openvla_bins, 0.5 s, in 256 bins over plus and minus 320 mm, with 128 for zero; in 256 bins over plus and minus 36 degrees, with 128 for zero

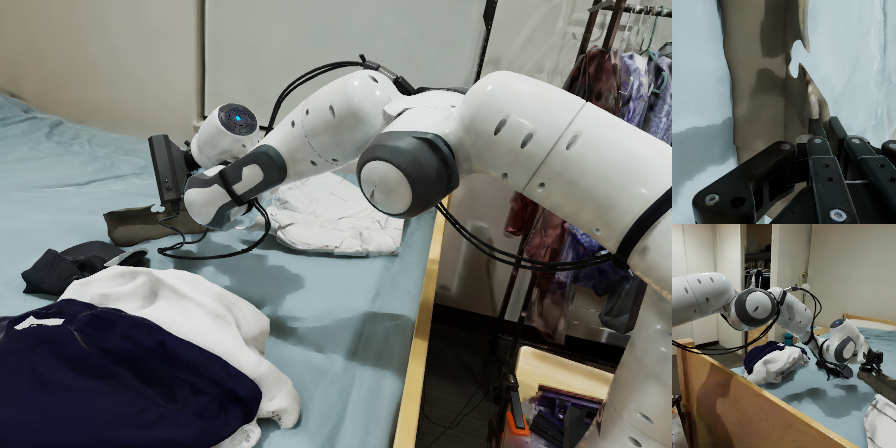R -350 -72 1083, -53 31 79, -29 -94 18, 9. Camera 522, 11 -91 -40

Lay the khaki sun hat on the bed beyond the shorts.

131 152 128 108 133 112 0
